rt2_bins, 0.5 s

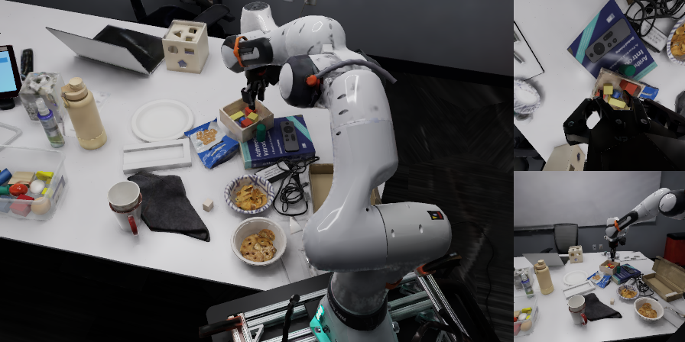R 757 -16 147, -1 -1 -100, -67 75 -1, 50. Camera -365 333 1159, 62 -20 -76, -29 -96 1

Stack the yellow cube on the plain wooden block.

0 128 128 128 128 128 128 109
